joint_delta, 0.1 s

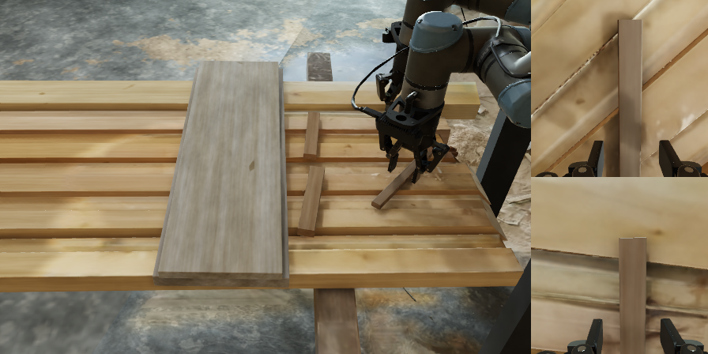R joints -30 -107 -119 -45 88 128, 365 49 37, 1 -5 -100, -93 -37 1, 51. L joints -75 -86 -143 -42 90 -49, 346 265 29, 0 0 -100, 89 -45 0, 49. Camera 441 1090 700, 17 -73 -66, -97 -24 1

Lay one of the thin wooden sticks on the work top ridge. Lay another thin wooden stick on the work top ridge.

R501494494514498501460 L500492495513500503460
